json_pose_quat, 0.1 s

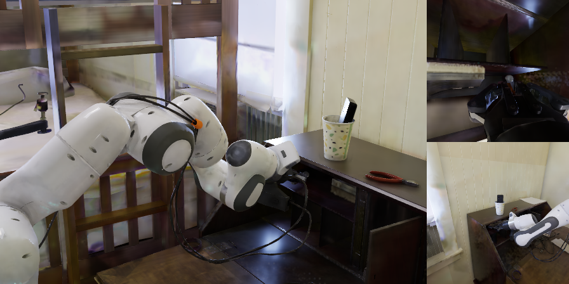R 876 135 31, 85 23 -47, -26 97 1, 18. Camera -193 -897 613, 56 77 -30, 81 -59 0
{"arm": {"position": [0.876, 0.135, 0.031], "rotation": [0.511, -0.110, 0.850, 0.072], "gripper": 0.018}}

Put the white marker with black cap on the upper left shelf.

{"arm": {"position": [0.894, 0.131, 0.018], "rotation": [0.512, -0.107, 0.850, 0.064], "gripper": 0.000}}
